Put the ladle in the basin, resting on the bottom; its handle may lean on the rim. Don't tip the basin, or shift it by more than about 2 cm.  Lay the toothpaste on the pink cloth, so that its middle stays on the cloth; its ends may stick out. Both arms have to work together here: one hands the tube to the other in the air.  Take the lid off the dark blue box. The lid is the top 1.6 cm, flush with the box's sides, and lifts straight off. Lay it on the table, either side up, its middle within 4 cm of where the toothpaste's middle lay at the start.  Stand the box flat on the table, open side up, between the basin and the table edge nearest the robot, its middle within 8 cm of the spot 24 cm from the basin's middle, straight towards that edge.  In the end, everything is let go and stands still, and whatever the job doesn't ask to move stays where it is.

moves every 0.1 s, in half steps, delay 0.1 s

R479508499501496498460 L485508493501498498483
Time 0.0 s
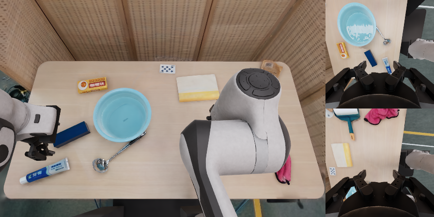C568 R545656286503600497504497400085e548570169 L418655284499600501503501400085e424570165

R460516496501494498460 L471518486500496496483
R417534493504490498460 L438538470502494494486
R392544491504488498461 L419550463503492492495
R372552490504486498470 L403560455504492490500
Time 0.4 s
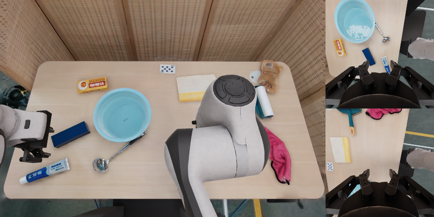C568 R534660285504600499511499401059e548570170 L410660280503600501507501400068e424571163

R369552493504486498479 L401562454504492490500
R373554495504488498488 L400566456501492491500
R372556493505488496500 L402566457502492489500
R371556494505486496500 L401570459502490489500
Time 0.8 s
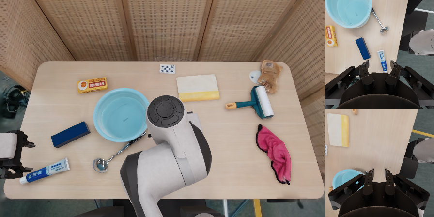C568 R507671283506600502521501402034e547567178 L390673270510599503514502401068e425572162

R371556494506484499500 L402572457503488488500
R375560496504482498500 L408578458503486488500
R376562498505482496500 L410582462502486485500
R377566500506478494500 L427588470503482481500
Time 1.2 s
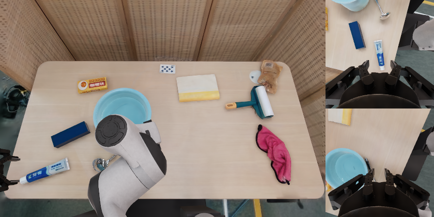C568 R481684280508599507534504406034e540563195 L371688261518598507524502403068e419567174

R379570501509476494500 L440590479505480477500
R394578506510470492500 L473572495505484482500
R402584509511464493500 L495550504504488486500
R445570512509472494500 L508520510503494492500
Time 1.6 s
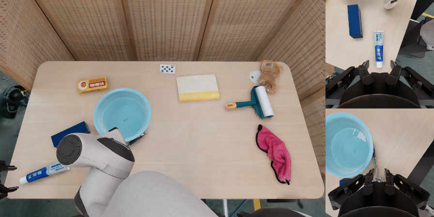C568 R457699280510598514554506416034e530565219 L361704256530595512536500407068e408564193

R478554512508480495500 L498506503
R501520510507490497500 L496498500
R495504504
hold
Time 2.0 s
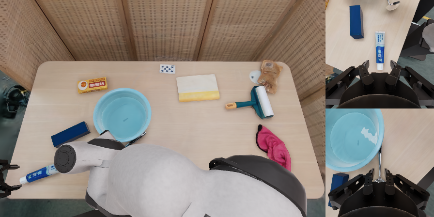C568 R452708281511597520564508423034e526570233 L362706257532594513538500408068e407563197

hold
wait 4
R504520505
R506542509
R507564511
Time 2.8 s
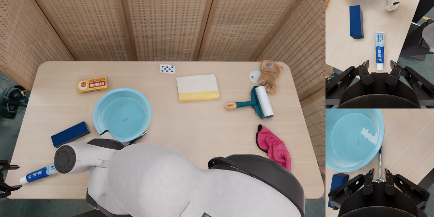C568 R453710282511597520564508423034e525571234 L362706257532594513538500408068e407563197

R505570515
R503554514
R499540509
R497518505499500502466
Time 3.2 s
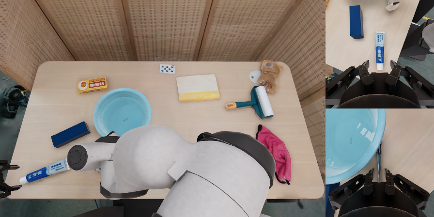C568 R454722284511597520564508423034e522576244 L362706257532594513538500408068e407563197

R498506503499500502466
R499500502500500500470
R500500500500500500479
R498500499500500500488
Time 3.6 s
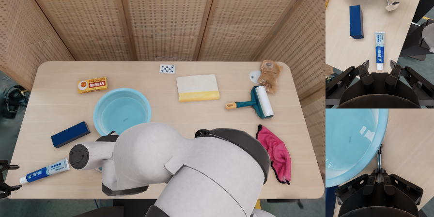C568 R454724285511597520563508423011e521578245 L362706257532594513538500408068e407563197

R498500499500500500490
R498500499500500500490
R510486488501502498490
R519472477502504497490
R535430460504510490490
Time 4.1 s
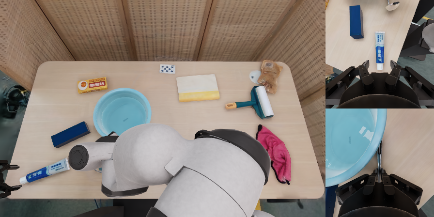C568 R455722284512597520563508423010e522576242 L362706257532594513538500408068e407563197

R540400452506514487490
R535372460508514484490
R523366472507514485490
R513372513505518482490
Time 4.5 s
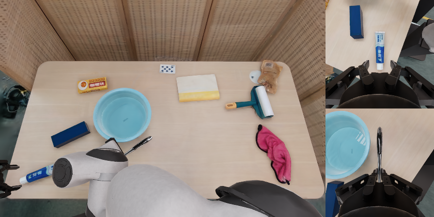C568 R461701276523594524556507417010e527566223 L362706257532594513538500408068e407563197

R507382545507522478490
R507428594507520478490
R509466624507518481490
R512510642505516484490
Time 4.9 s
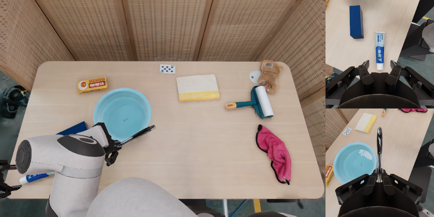C568 R464680288539589524544505410010e529566218 L362706257532594513538500408068e407563197

R507520639507514485490
R504540625508514484490
R507556616509516482490
R503586589509518482490
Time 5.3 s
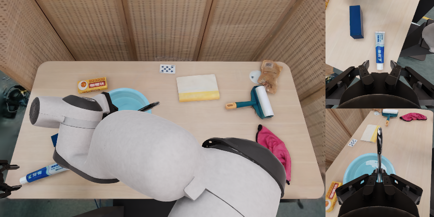C568 R467687315551583523534505406010e522576242 L362706257532594513538500408068e407563197

R500598564509518482490
R496578526507512485490
R495552511505506492490
R501512503
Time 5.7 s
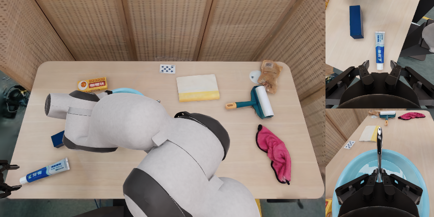C568 R467706326562576521524506403010e512591257 L362706257532594513538500408068e407563197

R503500502
hold
hold
R500514500 L505516503
R499530497 L510530504
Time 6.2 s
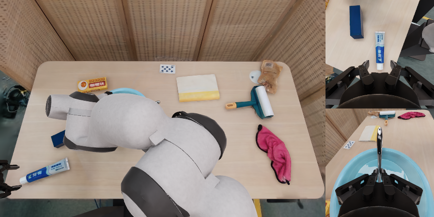C568 R467707326563575521524507403010e511593258 L362706257532594513538500408068e407564199

R498532499 L516556508
R499520502 L520570510
R500502504500500500532 L515562510
R499502502500500500532 L509546508
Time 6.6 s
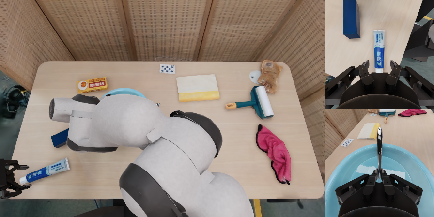C568 R467712325563575521524507403011e510595259 L366716258533594513538499407068e406565212

R500502500500500500530 L505528510
R500502500500500500522 L506528506
R500502500500500500514 L503520502501500503460
R500502500500500500505 L498510503501500503460
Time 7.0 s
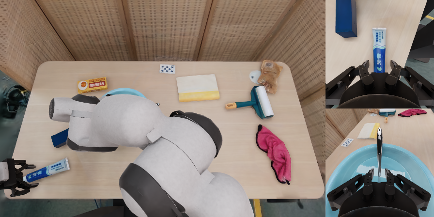C568 R467712325563575521524507403040e510595259 L368723259532594513538499408066e407567225

L497500501502500501460
L498500499500500500460
L498500499500500500460
L499500502500500500462
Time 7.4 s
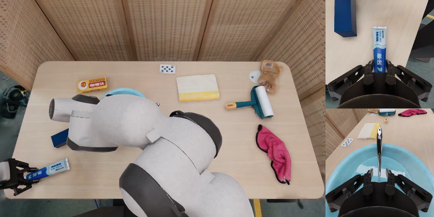C568 R467712325563575521524507403042e510595259 L368723259532594513538500408034e407568226

L500502500500500500470
L500502500500500500471
L500502500500500500471
R492482497499504509500 L500482500500504500471
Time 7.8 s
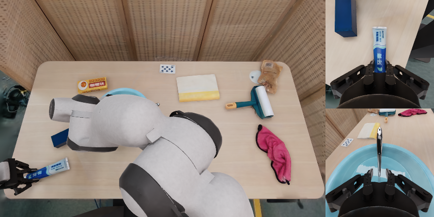C568 R467712325563575521524507403042e510594259 L368723260532594513538500408029e407567225

R486466496498508518500 L500462500500508500490
R478428482498512537500 L513418506500518500490
R478410467498516551500 L525390509501526498490
R482402442498520560526 L554382523500532500490e513494300
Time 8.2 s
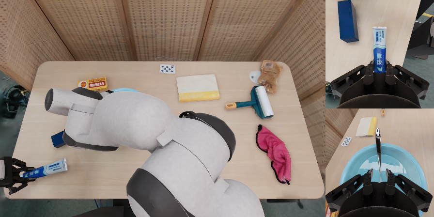C568 R462703324549586517515511402042e516587254 L369714261533594510529500404029e407565211

R490410425497520562526 L574382533499536502490e529508338
R495424402497520562523 L598416543498532503490
R503430393498520560514 L607448551497528501490
R508458427498510537506 L562478532499514502490
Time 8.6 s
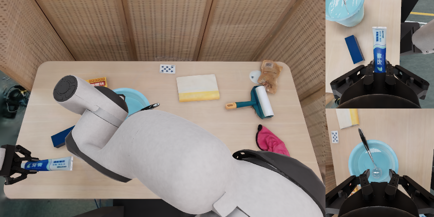C568 R459684309509599511494512401065e530569232 L386694268535594502505500400029e410565182

R504464427498508529500 L566476534500510500490
R498482454495506518500 L534486517
R506462423500508531500 L578480537501512498490
R496462417499516542500 L594478550502514501490
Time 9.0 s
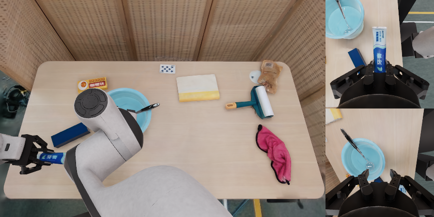C568 R459677296489599510485508401068e535563208 L399691274534594498496500400029e410565182

R486462410499518558500 L621472562500518500490
R488486448499514542500 L618474560500520500490
R484504485499508528500 L598480555500522500490
R490506505500504512500 L570486539500520500490
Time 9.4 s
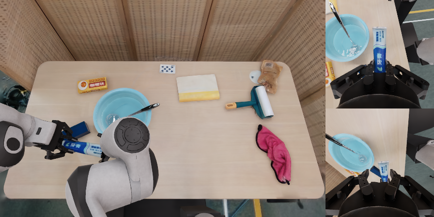C568 R456671282460591512472501404068e542564190 L422686285534594493481500402029e410564188

R496502502 L548488528500518500490
R500498496 L514494511501510498490
R500502496 L502494504
R502502497
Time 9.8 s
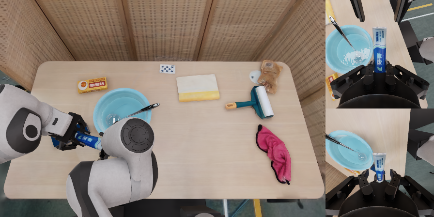C568 R455671283456589513471500404068e542563192 L430685290533594490471500404029e411563195

R504502498
L499496502
L499496502
hold
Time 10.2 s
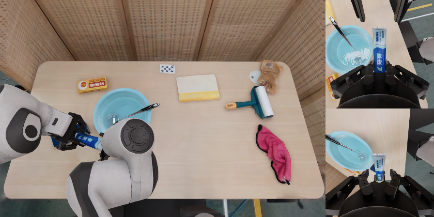C568 R455671283456589513471500404068e542563192 L430685290533594490471500404029e411563195

hold
hold
R491508504
R480516506
R457534515
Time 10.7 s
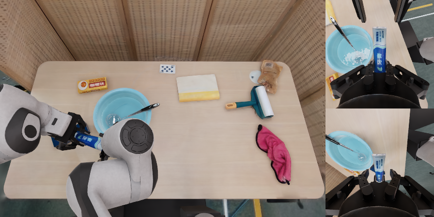C568 R455672283457589513471500404068e541563194 L430684290533594490471500404029e411563195

R444546521
R448548519
R459542517
R475530510
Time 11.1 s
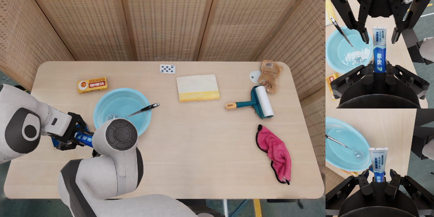C568 R445681286457589513471499404068e535563207 L430684290533594490471500404029e411563195

R479528508
R490518505500500500460
R493508503500500500460
R499500502500500500460
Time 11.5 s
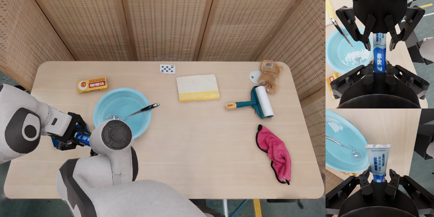C568 R442686287457589513471499404060e531564214 L430684290533594490471500404029e411563194

R499500502500500500460
R499500502500500500460
R498502499500500500463
R500502500500500500467
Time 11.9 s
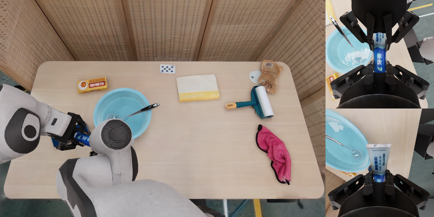C568 R442685287457589513471500404034e531564214 L430684290533594490471500404029e411563194

R500502500500500500467
R500502500500500500467 L500498500500500500540
L500498500500500500540
L493480503500492504540
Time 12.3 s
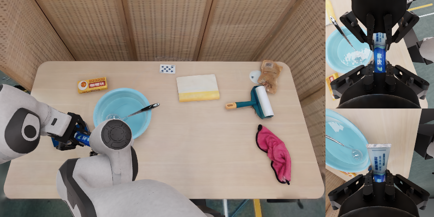C568 R442686287457589513471499404034e531564214 L430684290533594490471500404033e411563194

L485466505498486506533
R520494506 L459450509498470515531
R541496510502504501490 L437448514496456521523
R586498517500510500490 L410490526497450527515
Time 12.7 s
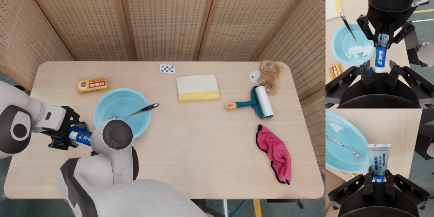C568 R444686288457589513470500404034e532564213 L425676292528596495488498401066e411563190

R614500522500512500490 L401532532496450526507
R636498524500512500490 L398580535498458522500
R636498524499512502490 L407590536497468519500
R634498521499512502490 L421590531498468518500
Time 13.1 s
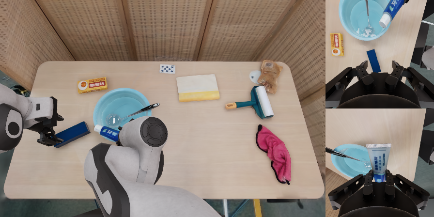C568 R468686293458589517462500408034e538563204 L406683299513599500522497402077e415563197

R635500522500514500490 L428588528497464519500
R638500518500514500490 L459564517499470516500
R637500515500512500490 L481540504499478513500
R638500514499514502490 L496512500501490506500
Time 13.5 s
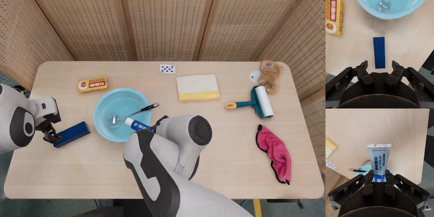C568 R496686297460589522452500412034e544563196 L395699303502600500544499410077e416563214

R639500512500514500490 L495506497
R638504507500514500490 L495504497
R637502504500516500490 L497504498
R637502501500516500490 L498504499
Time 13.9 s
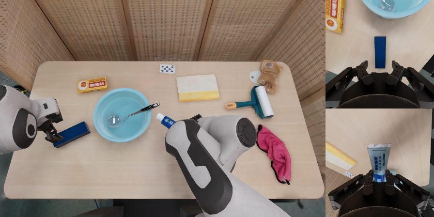C568 R525687300463589526442500419034e546563191 L394699304500600501547501411077e416563215

R637504497500518500490 L498504499
R637506489499518502490
R637506485500518500490
R637508478500520500490
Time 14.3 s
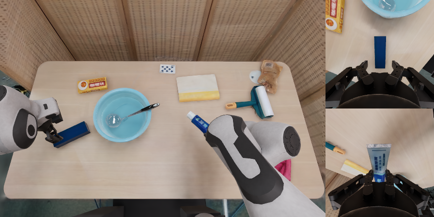C568 R554688298467589531431500428034e547563190 L394700303500600501546501411077e416563215

R633508473500522500490
R628514458499522502490e498496518
R628514451499520502490e502496520
R626516447500516500490
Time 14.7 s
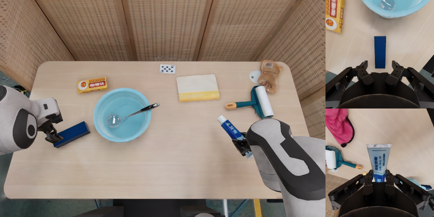C568 R582690291473589537420500440034e549563192 L394700303500600501546501411077e416563215

R626518447500512500490
R624524450499512502490
R626530454499514502490
R624538469500518500490
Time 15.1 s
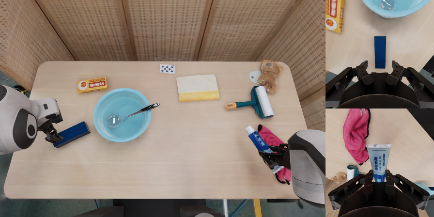C568 R608695280477589539414500450034e554563200 L394700303500600501546501411077e416563215

R614546480500520500490
R578544500500516500490
R549536509502512501490
R516514512503506502490
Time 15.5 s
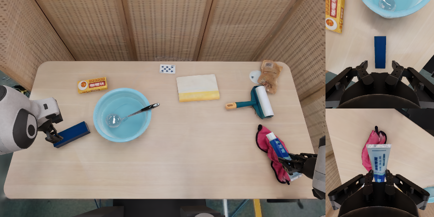C568 R629704276482590541408499461034e564565216 L394700303500600501546501411077e416563215

R507502504
hold
hold
hold
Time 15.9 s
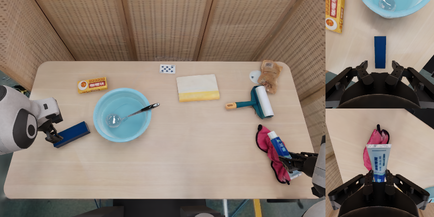C568 R630705277483589542407499463034e566565220 L394700303500600501546501411077e416563215

hold
hold
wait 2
R507510504 L503514499
R515520510 L506530502
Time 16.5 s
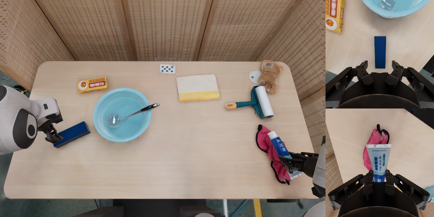C568 R630705277482589542407499463034e566566220 L394700303500600501546500411077e416564216

R530538516 L513560506
R537548521 L518576509
R528544515 L514570509
R514534509 L507550507
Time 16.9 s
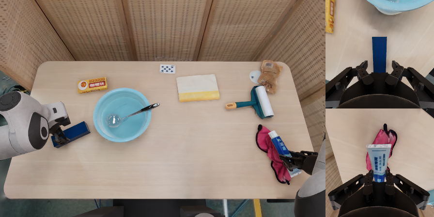C568 R635712279482589542407499463034e571569229 L396712304500600500546500411077e418566226

R502520504 L502530504
R502516501 L502528501
R503510502499500497533 L500518500500498500460
R503508502499500497533 L499508502500498500460
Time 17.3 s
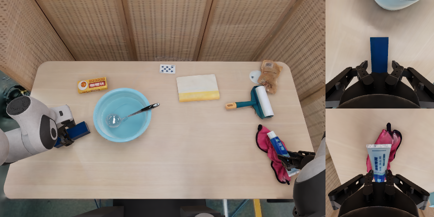C568 R636716280482589542407499463034e574572234 L397720304500600500547500412075e419569234

R502506501498500499533 L501496503500500500460
R500504500500500500525 L500498500500500500460
R501504498500500500517 L500498500500500500460
R503502499500500500508 L500498500500500500460
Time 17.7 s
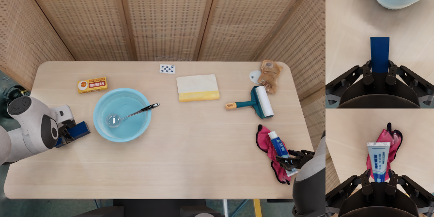C568 R636717280483589542407500462062e574572234 L397720305500600500547500412050e419570235

L500498500500500500460
L500498500500500500460
hold
hold
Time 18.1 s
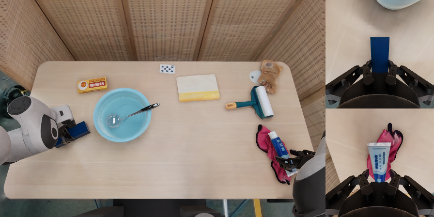C568 R636717280483589542407500463066e574572234 L397720305500600500547500412050e419569234

R500482496 L499482497
R503462492 L497462493
R503422483 L481444459
R503398476 L464442425
R502412478 L446466390
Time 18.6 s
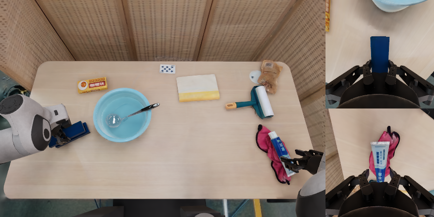C568 R638707278483589542407500463066e570569227 L395712300500600500547500412050e417566225

R501442484 L442486383
R498484492 L442512383
R499496497 L443522388
L451546405
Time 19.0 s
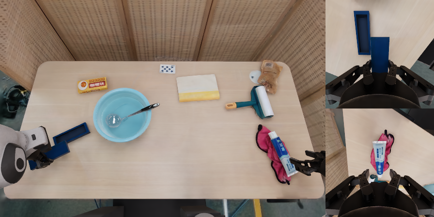C568 R638697276483589542407500463066e565565216 L383710276501600500547499412050e412563207

L459566419
L478568460
L492558490
L502532511
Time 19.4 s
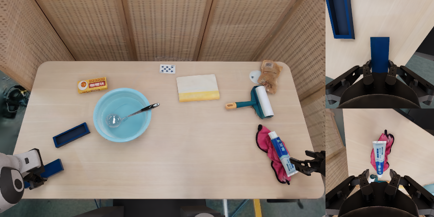C568 R638697276483589542407500463066e565565216 L376722262500600500547500412050e409564213

L500520504
L494508498500500500524
L496504500500500500524
L497504501499500502524
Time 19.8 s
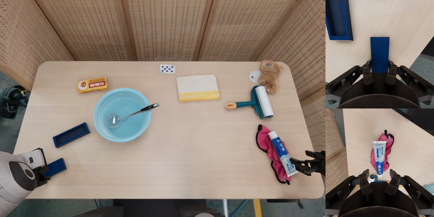C568 R638696276483589542407500463066e565565215 L376725263501600500547500412053e411566223

L499502502499500502517
L497500501502500501509
hold
hold
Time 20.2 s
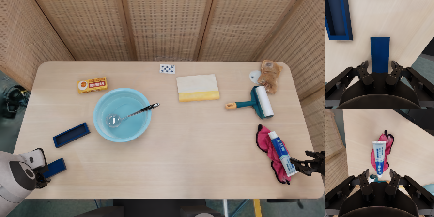C568 R638696276483589542407500463066e565565215 L376726263500600500547500412074e411566223

hold
hold
hold
hold
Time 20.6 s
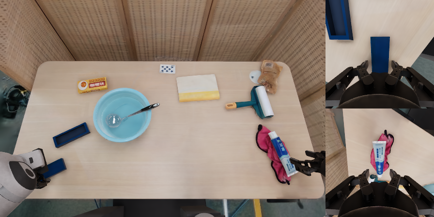C568 R638696276483589542407500463066e565565215 L376726263500600501547500412074e411566222

L500484500
L502466501
L512432519
L516410531
L527416566
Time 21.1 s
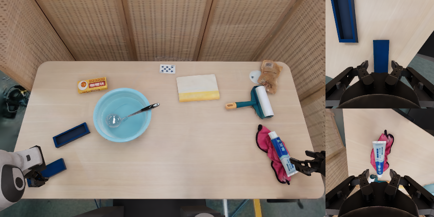C568 R638696276483589542407500463066e565565215 L378717266500600501547501412074e410564210

L542438591
L555472611
L552482613
L541490604
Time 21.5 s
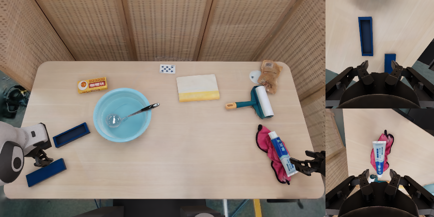C568 R638696276483589542407500463066e565565215 L387705285500600501547501412074e412563204

L541492597
L530500569
L517506544
L503506514
